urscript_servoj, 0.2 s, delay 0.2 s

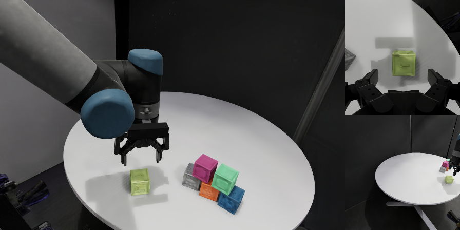R joints -213 -77 122 -135 -90 97, 468 -140 112, 0 0 -100, -77 63 0, 85. Camera 115 -449 515, 75 47 -47, 58 -81 10
servoj([-3.7115, -1.3485, 2.1364, -2.3544, -1.5675, 1.6850])
rq_move(1)

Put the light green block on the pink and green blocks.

servoj([-3.7059, -1.3347, 2.1475, -2.3815, -1.5665, 1.7047])
